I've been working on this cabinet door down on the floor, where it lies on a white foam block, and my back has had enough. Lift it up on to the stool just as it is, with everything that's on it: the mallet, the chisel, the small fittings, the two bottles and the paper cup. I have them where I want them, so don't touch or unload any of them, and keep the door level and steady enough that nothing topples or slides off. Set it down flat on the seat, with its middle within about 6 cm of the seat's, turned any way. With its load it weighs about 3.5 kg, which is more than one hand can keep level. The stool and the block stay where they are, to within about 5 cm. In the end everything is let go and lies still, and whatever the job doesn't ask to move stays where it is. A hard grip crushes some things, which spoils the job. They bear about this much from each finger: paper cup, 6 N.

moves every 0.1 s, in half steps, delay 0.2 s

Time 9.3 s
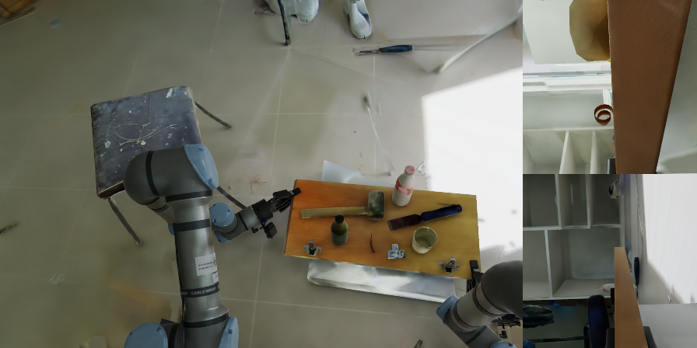C560 R610830340510500600497600500018 L482829412590500543499600502017

R500488500 L498490499
R500492500 L498494499
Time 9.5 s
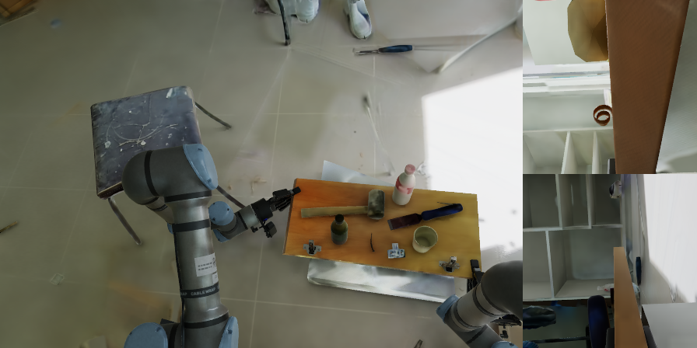C560 R610828340510500600496600500018 L482828412590500543499600503017

R500494500 L498496499
R500496500
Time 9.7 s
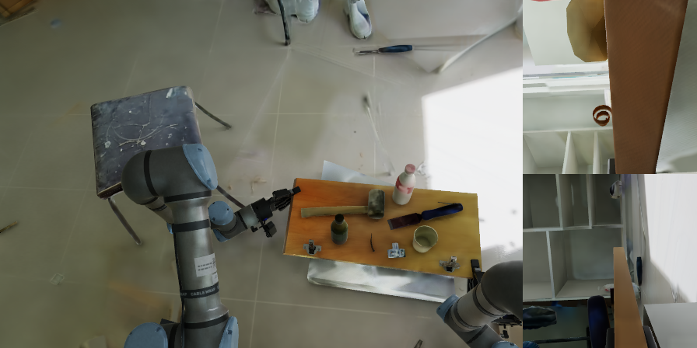C560 R610827340510500600496600500018 L482827412590500543498600503017

R500496500
hold
R500494500 L499494502
R502490501 L499492502
R502474501 L500476500
R504458502 L498460499
R505424503500498500490 L499426497
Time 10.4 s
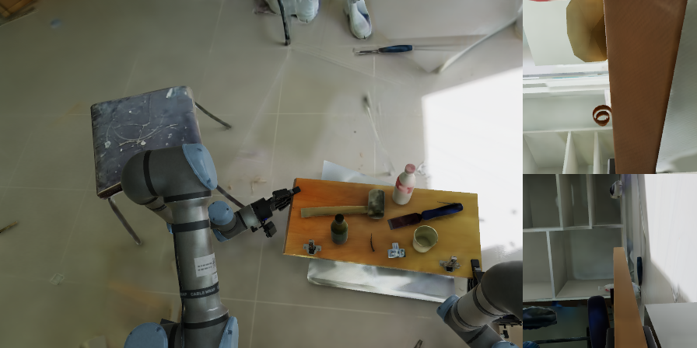C560 R610827340510500600496600500018 L482827412590500543498600503017

R508394506 L497396496500498500490
R511356508500494500490 L498356495500496500490
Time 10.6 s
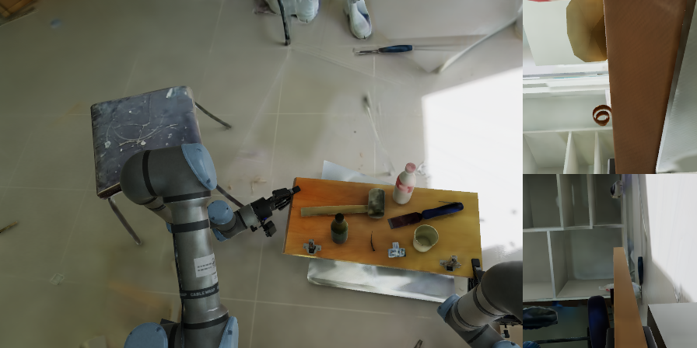C560 R610825340509500600496600500018 L482825412590500543498600503017

R512326511500494500490 L497326492
R516300513500492500490 L497302489500492500490
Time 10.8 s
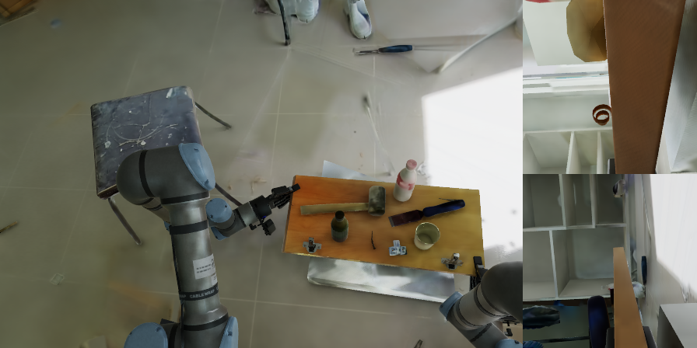C560 R611820341509500600496600500018 L482819411590500543498600503017

R517284516500492500490 L498286487500492500490
R518274518500492500490 L497276485500490500490
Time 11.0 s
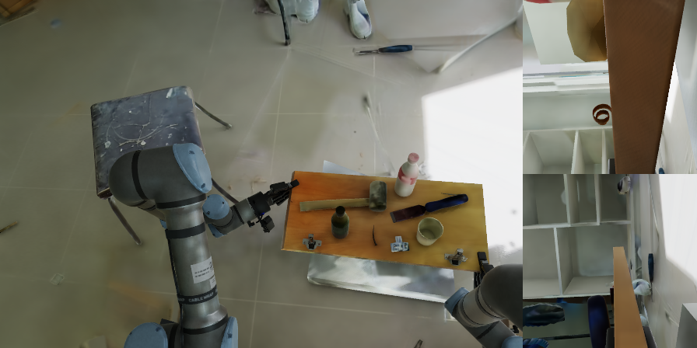C560 R611810341507501600496600500018 L482810411590500544498600503017

R518268521500492500490 L495272484502490501490
R516264529501490498490 L491268484502488501490
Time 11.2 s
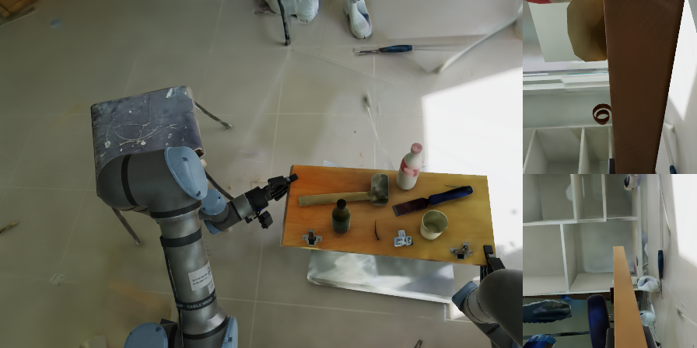C560 R612798343506501600496600500018 L482797410589500545498600503017

R514262537501490498490 L486268484502488501490
R506262548501488498490 L475268487502486501490
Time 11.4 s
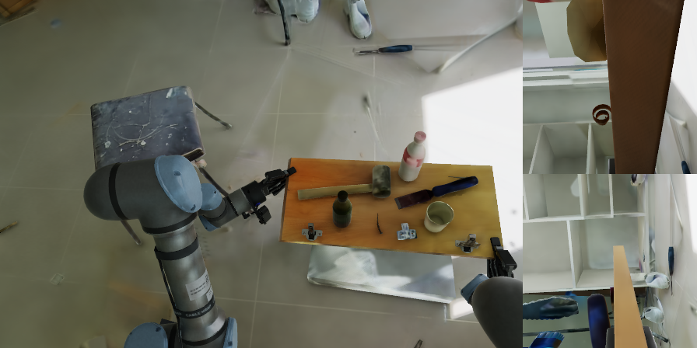C560 R613784344504501600495600499018 L482783410588500547498600503017

R500260561501486498490 L465268493500484500490
R484268577501484498490 L448274500501482498490
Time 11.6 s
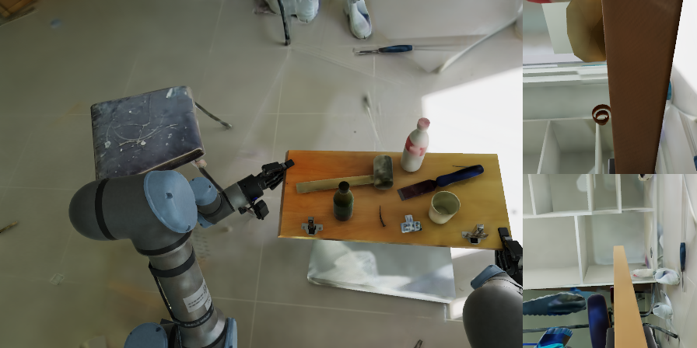C560 R614770346502501600496600499018 L481769409587500549498600503017

R473274590503482499490 L436280505501480498490
R455296607503480499490 L418302513501478498490
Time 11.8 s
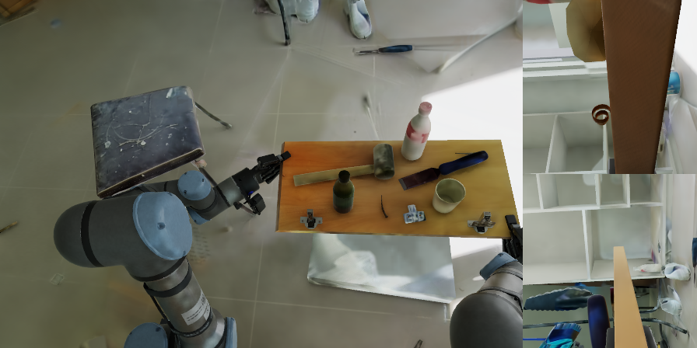C560 R615757350499501600496600499018 L480756408586501551498600503017

R441318620502478501490 L404324519500478500490
R423358638500476500490 L384364527500476500490
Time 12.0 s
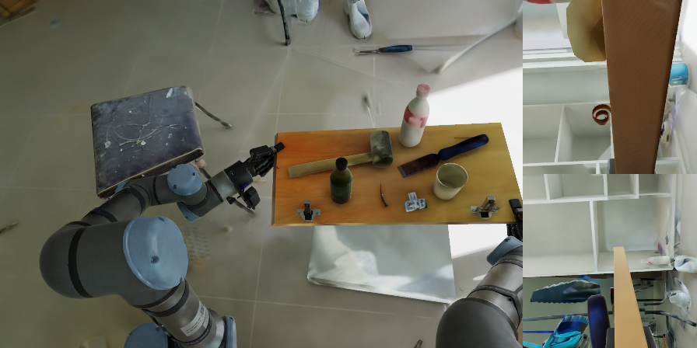C560 R613744355495501600496600499018 L476743408584500554498600503017

R407390650500476500490 L371396531500474500490
R391424664500474500490 L354430536502472501490
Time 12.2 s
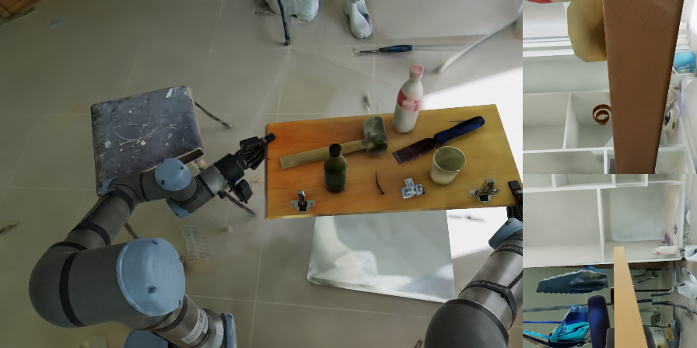C560 R610733362491500600496600499018 L471732409581500558498600503017

R376450675501474498490 L342456539502472501490
R361470682501472498490 L332474540502470501490
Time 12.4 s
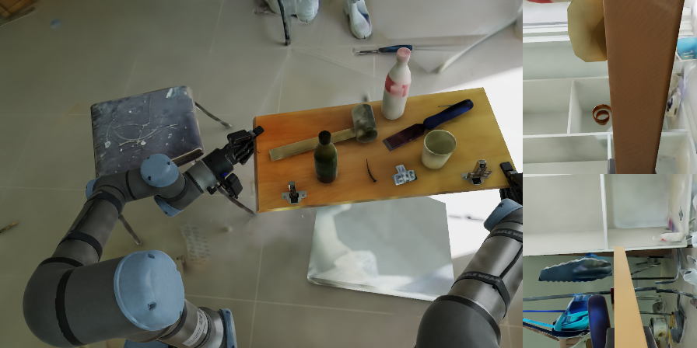C560 R605726371486500599496600499018 L463725411578500562498600502017

R349484687500470500490 L323486540502470501490
R339490689500470500490 L316494536500470500490
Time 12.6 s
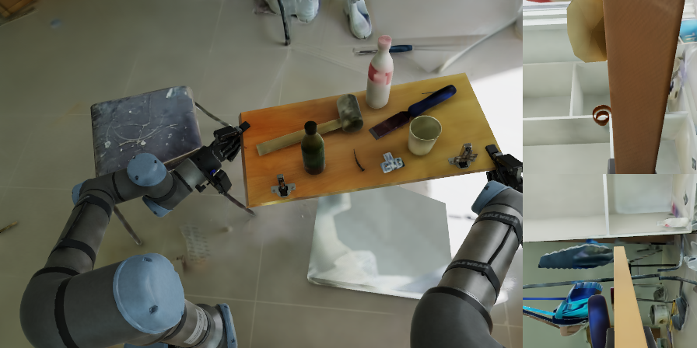C560 R598722381480500598496600499018 L454722414575500567498600502017

R331494687500470500490 L312496534500470500490
R324494683500470500490 L310498531500470500490
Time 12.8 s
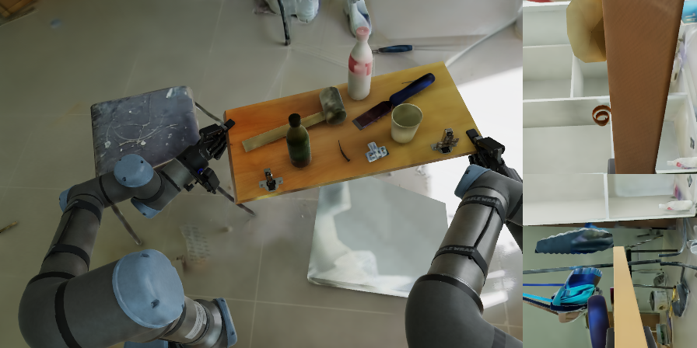C560 R589722393474501597496600498018 L444721416570500571497600502017

R318496678500472500490 L309498528500470500490
R315496671502472501490 L309498524500470500490
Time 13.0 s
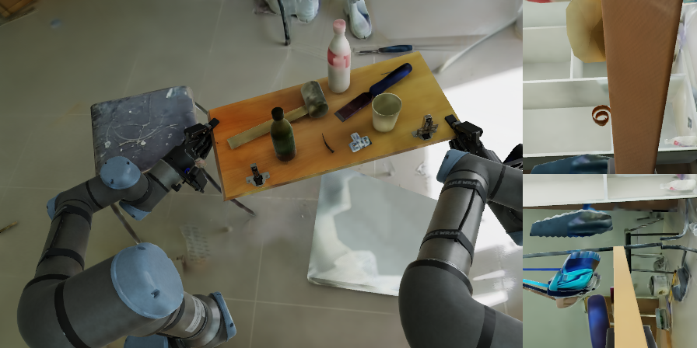C560 R577721407467501594496600498018 L430721419565500576497600502017

R310496667502472501490 L310498522500472500490
R306494658502474501490 L309498519500472500490
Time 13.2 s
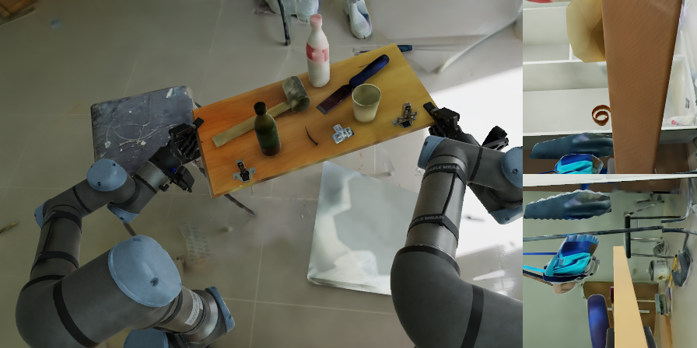C560 R569721415462501593496600498018 L421721420561500579497600502017

R302494653502474501490 L308498517500474500490
R297494644500474500490 L307500514500474500490
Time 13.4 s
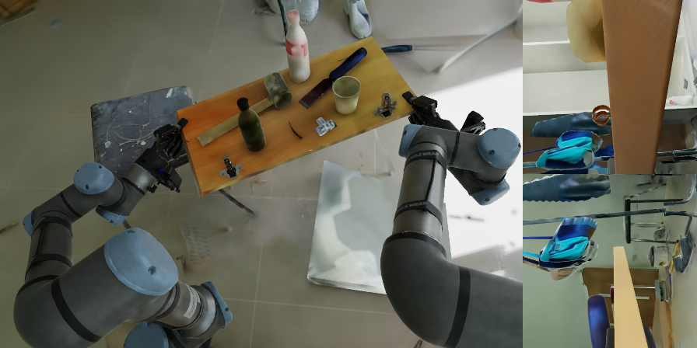C560 R557722425457501590496600498018 L410721422556500583497600502017

R294494638500474500490 L307500509500474500490
R291494630501476498490 L307500507502476501490
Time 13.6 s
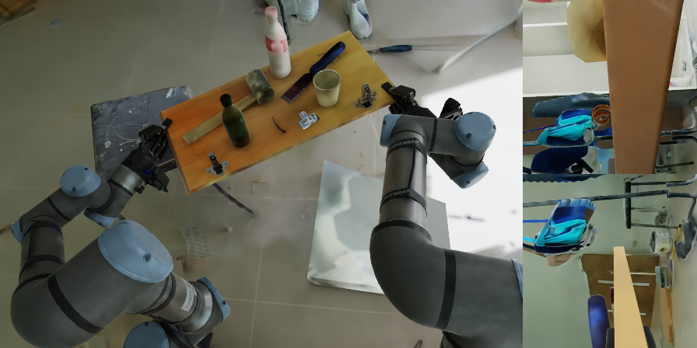C560 R546722434452500588496600498018 L399721423551500586497600502017

R288494623501476498490 L306500504502476501490
R286494615501478498490 L305498501502476501490
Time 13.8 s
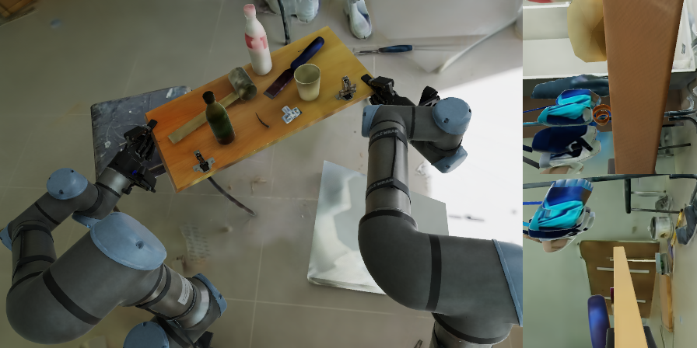C560 R534722443448501585496600497018 L387721423547500588497600501017

R282494609502478501490 L304498499502478501490
R280494601502478501490 L304498494500478500490
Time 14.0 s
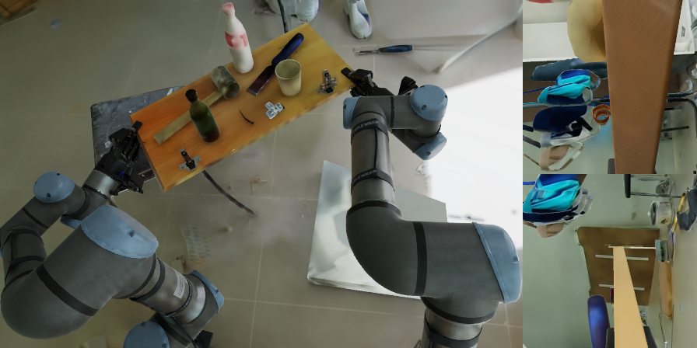C560 R521722451443501582497600497018 L376721424542500591497600501017

R278494595502480501490 L303498491500478500490
R277494588500480500490 L303500489500480500490
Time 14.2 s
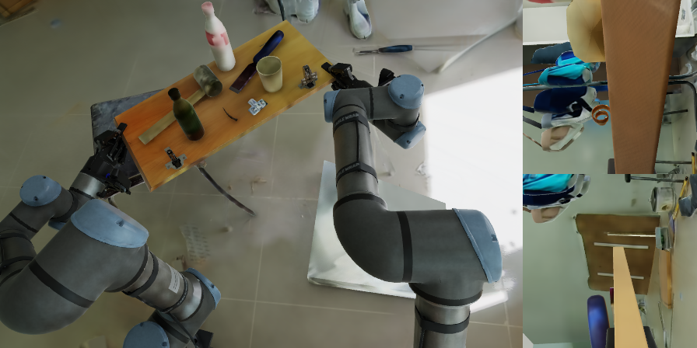C560 R508722457440501580497600497018 L365721424538500592497600501017

R276494581500480500490 L304500485500480500490
R282494571500482500490 L308500483500482500490
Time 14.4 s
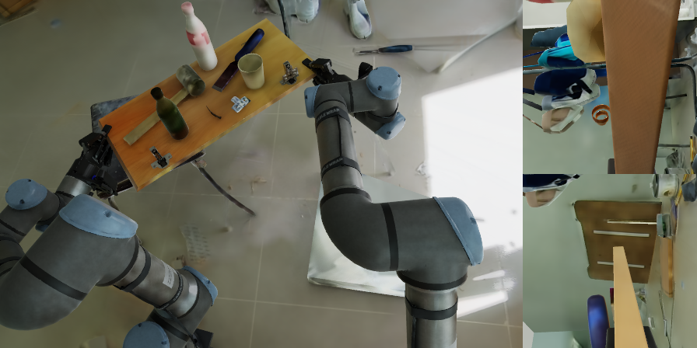C560 R495722463436500577497600497018 L353721424534500594497600501017

R287494562500484500490 L313500481500482500490
R299494552502486501490 L323500479500484500490
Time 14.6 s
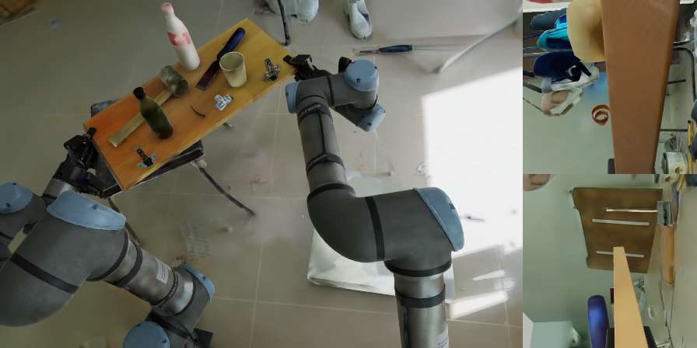C560 R481722469433501574497600497018 L341721423530500595497600501017

R309494544502486501490 L332498479500486500490
R329498537502488501490 L348504479500488500490
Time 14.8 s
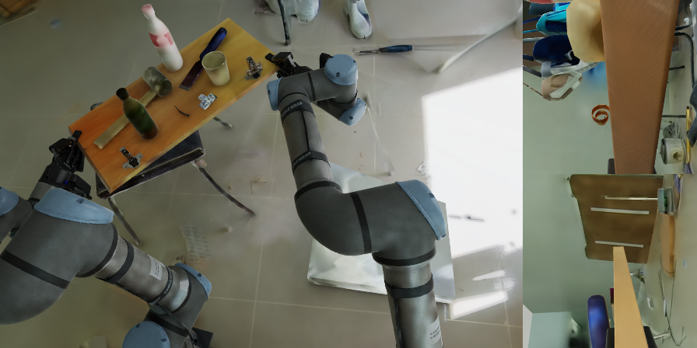C560 R468722473430501572497600496018 L330721422527500596497600501017

R344500531502488501490 L362508479500490500490
R367520525500490500490 L381526480500490500490
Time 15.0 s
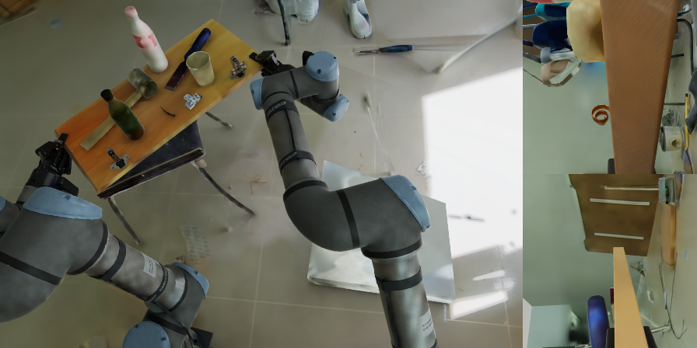C560 R454722476428501569498600497018 L318721420523500597496600501017

R385536521500492500490 L397544484500492500490
R408566515 L417572486500494500490
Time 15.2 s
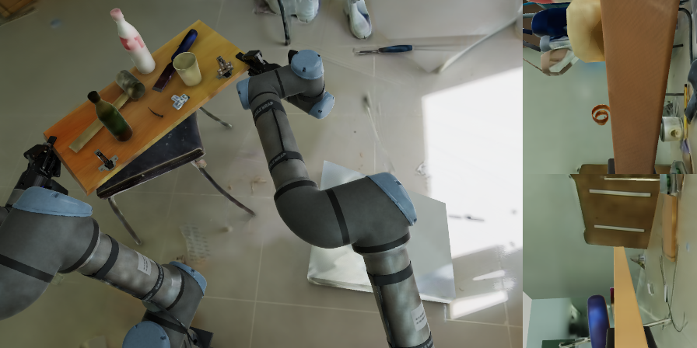C560 R447723478427500568498600497018 L312721420522500598496600501017

R425588510 L431596489
R444606507 L448612491
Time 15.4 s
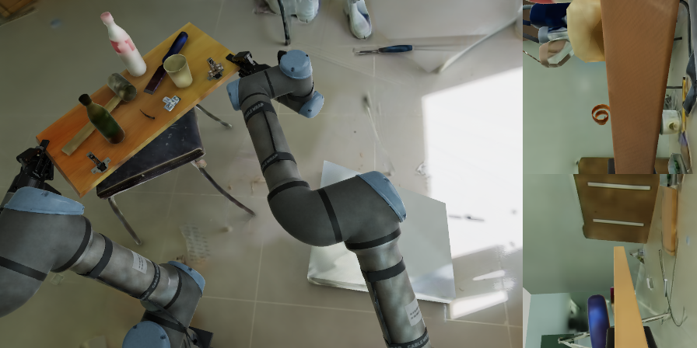C560 R440725479425501567498600496018 L305724419520500598497600501017

R459614505 L461620493
R476606503 L476612494500498500490
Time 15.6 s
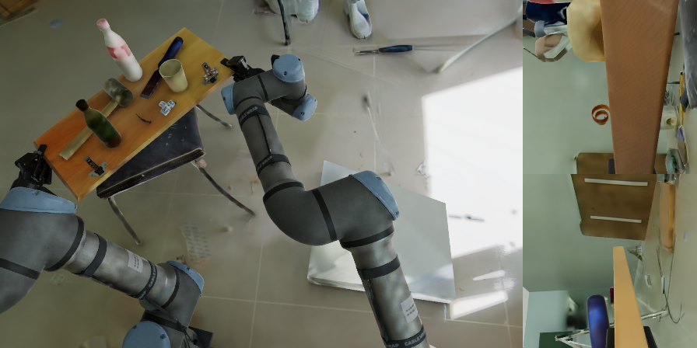C560 R434731480425501566498600496018 L300730418519500598496600501017

R486594501 L485600494
R493568501 L491574495
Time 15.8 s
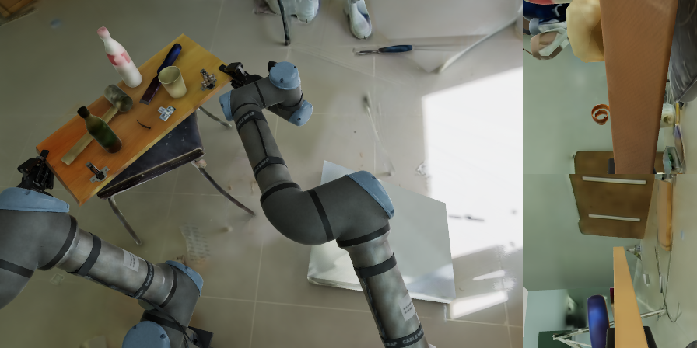C560 R432737480425501566498600496018 L298736418519500598496600501017

R497546501 L495552497
R499526502 L496530498
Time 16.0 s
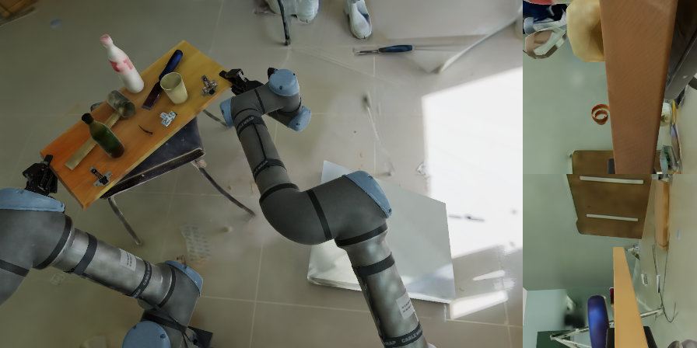C560 R431743480425501566498600496018 L298742418519500598496600501017

R500512500 L496516498
R502502501 L498508499
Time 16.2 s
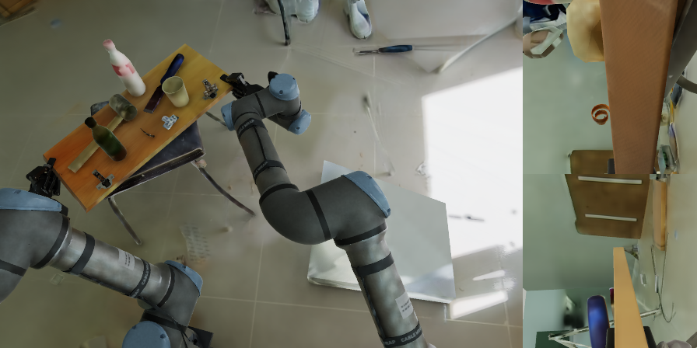C560 R430747480425501566498600496018 L297746417519500598496600501017

L498504499
L498504499
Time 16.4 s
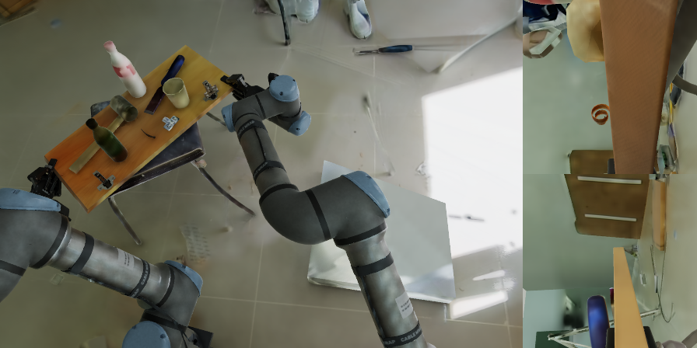C560 R430748480425501566498600496018 L297747417519500598496600501017

R502496501
R502496501
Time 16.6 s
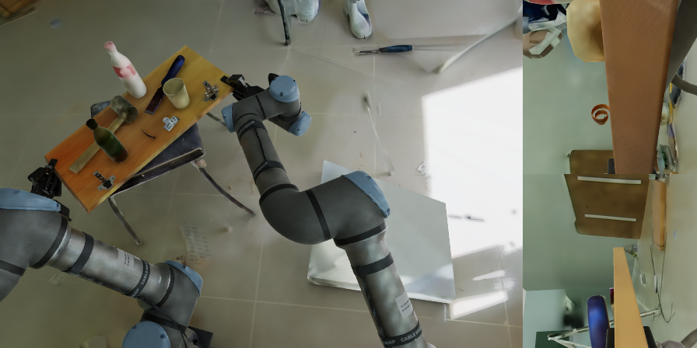C560 R430748480425501566498600496018 L297747417519500598496600501017

R502496501
R502496501
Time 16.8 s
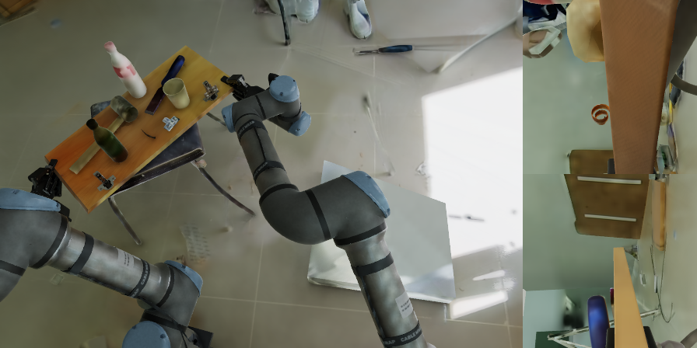C560 R430748480425501566498600496018 L297747417519500598496600501017

R502496501
hold
R502502501 L498504499
R502506501 L498508499
R502508501 L498508499
R502512501 L498512499
R502514501 L498512499
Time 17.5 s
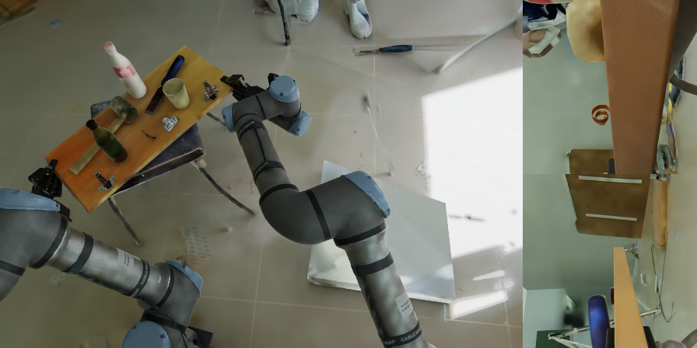C560 R430748480425500566498600497018 L297748417518500598497600501017

R502514501 L500512500
R502516501 L500510500
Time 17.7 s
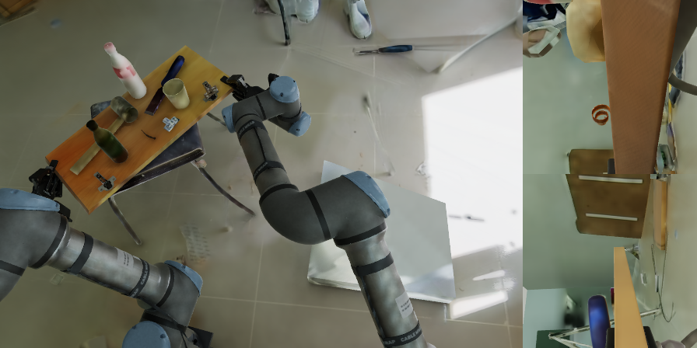C560 R430748480424500566498600497018 L297748417518500598497600501017

R502514501 L500510500
R502514501 L500508500
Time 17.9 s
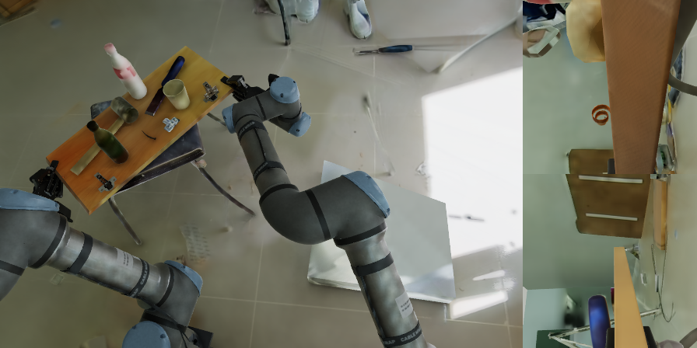C560 R430749480424500566498600497018 L297749417518500598497600501017

R502514501 L500508500
R502512501 L500508500
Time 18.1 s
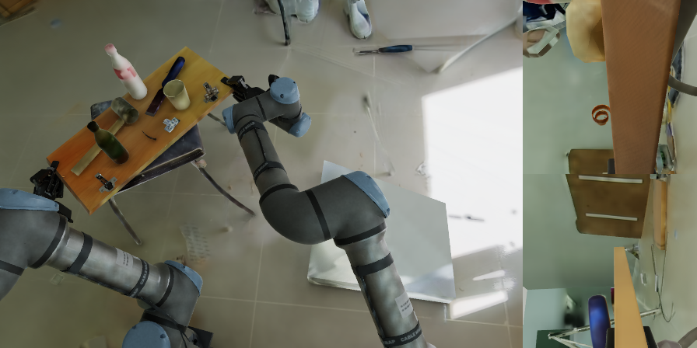C560 R430749480424500566498600497018 L297750417518500598496600501017

R502512501 L500508500
R502514501 L500508500
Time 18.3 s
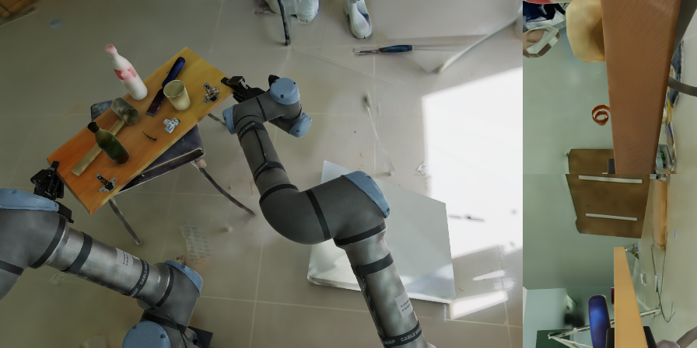C560 R430750480424500566498600497018 L297750417518500598496600501017

R502514501 L500508500
R502516501 L500508500
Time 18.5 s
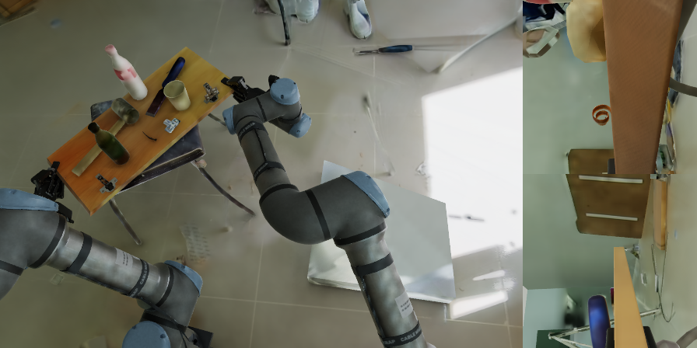C560 R430750480424500566498600497018 L297751417518500598496600501017

R502518501 L500508500
R502520501 L500508500
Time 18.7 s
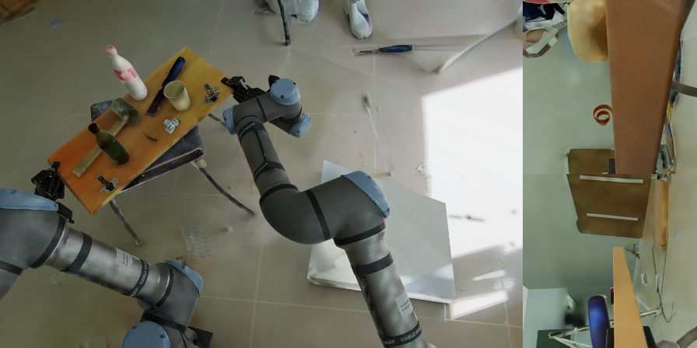C560 R430750480424500566497600497018 L297751417518500598496600501017

R500500500500500500490 L500500500
hold
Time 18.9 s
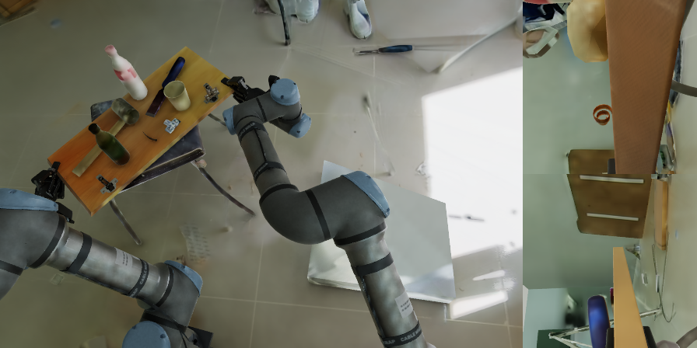C560 R430750480424500566497600498018 L297751417518500598496600501017

L501498498
hold
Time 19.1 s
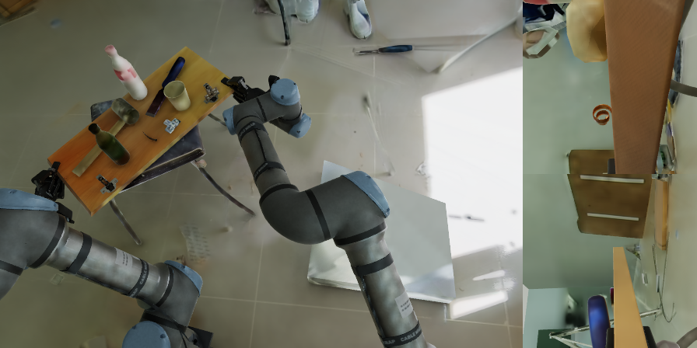C560 R430750480424500565497600498018 L297751417518500598496600501017

R500500500500500500540 L501498498500500500540
R500502500500500500540 L501498498500500500540
R508502493500500500540 L498498490500498500540
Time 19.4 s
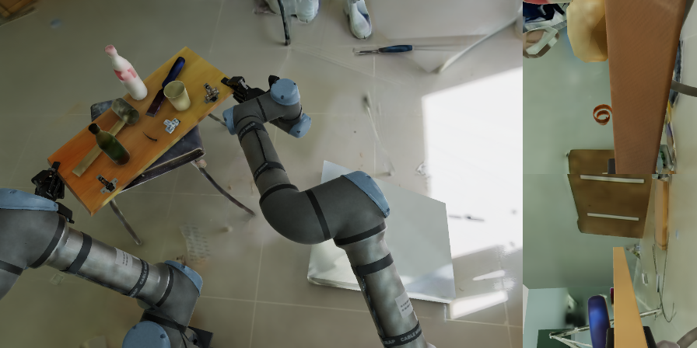C560 R430750480424499565497600498018 L297751417518500598496600501017

R515502488500500500540 L497498480500496500540
R535508469498500499540 L496500457500492500537
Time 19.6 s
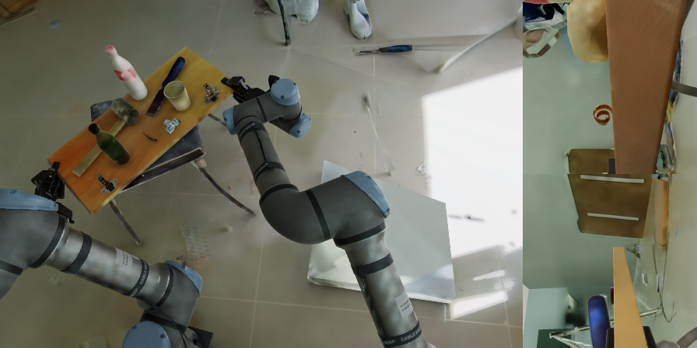C560 R430750480424499565497600498021 L297751417518500598496600501023

R552514453496500498525 L492500435500488500522
R567512441496500498511 L487500414500484500509
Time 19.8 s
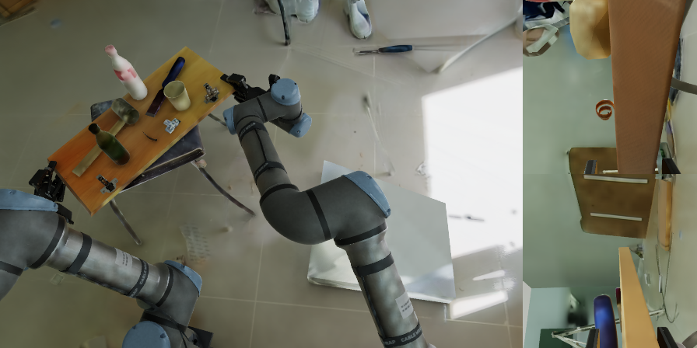C560 R431749480424498566497600499047 L296751416517500599496600501051

R577512432498500499508 L486500402500482500509
R569512437 L487500409500484500500
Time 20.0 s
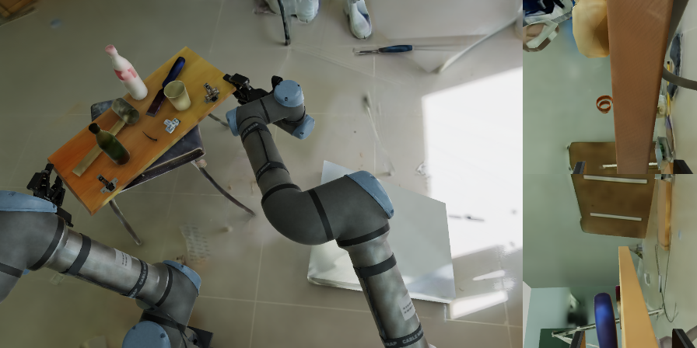C560 R434749477424499566497600499061 L296751413515500599496600501062

R561512444 L491502423500488500500
R541512461 L496502448500492500500
